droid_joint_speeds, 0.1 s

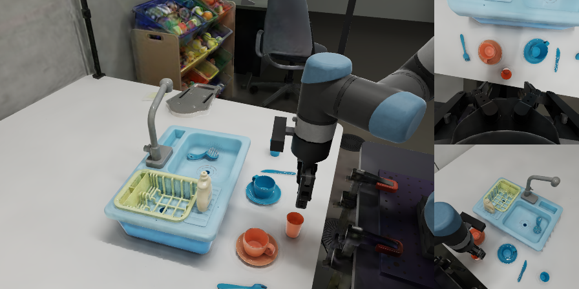R joints -206 -90 153 -153 -90 324, 308 0 146, 0 0 -100, 17 -98 0, 85. Camera 282 541 642, 31 -75 -59, -92 -39 0

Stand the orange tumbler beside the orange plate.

[0.00, -0.24, -0.07, 0.31, 0.00, 0.00, 0.00]
